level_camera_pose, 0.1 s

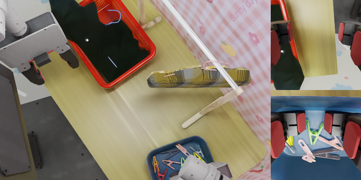R 200 1171 -90, -1 100 0, -95 -1 -33, 41. L -273 962 269, 4 100 -8, -91 0 -41, 106. Camera 1187, 0 98 20, 100 0 0
R550793227499600500405499467041 L432741317504600492409500459106

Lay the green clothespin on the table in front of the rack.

R550794227499600500405499467023
